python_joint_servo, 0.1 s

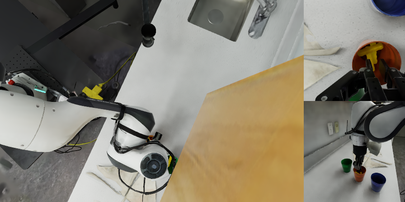R joints 38 22 -15 -110 7 130 3, 563 251 80, -2 0 -100, -29 96 1, 19. Camera 480 344 966, -5 5 -100, 74 68 0
arm.servo_j([0.661, 0.377, -0.263, -1.923, 0.127, 2.277, 0.047])
arm.gripper.move(0.019)

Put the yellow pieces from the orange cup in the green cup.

arm.servo_j([0.661, 0.421, -0.260, -1.928, 0.146, 2.345, 0.063])
